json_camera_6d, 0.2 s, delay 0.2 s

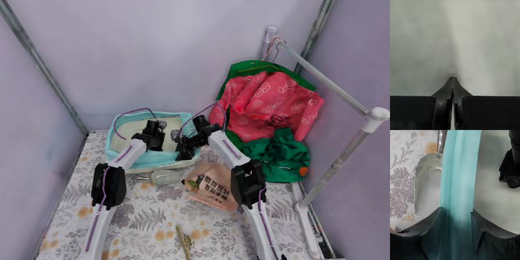R -85 119 885, -87 42 24, -21 -78 58, 34. L -193 99 1062, 17 8 98, 97 18 -18, 0. Camera 873, -1 -67 -74
{"right": {"position": [-0.085, 0.119, 0.885], "rotation": [-0.435, -0.459, -0.775, -0.214, -0.783, 0.584], "gripper": 0.034}, "left": {"position": [-0.193, 0.099, 1.062], "rotation": [0.191, -0.980, 0.050, 0.967, 0.180, -0.179], "gripper": 0.000}}

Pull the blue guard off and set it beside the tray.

{"right": {"position": [-0.082, 0.094, 0.857], "rotation": [-0.454, -0.390, -0.801, -0.230, -0.817, 0.528], "gripper": 0.000}, "left": {"position": [-0.197, 0.127, 1.073], "rotation": [0.197, -0.972, 0.124, 0.969, 0.174, -0.176], "gripper": 0.000}}
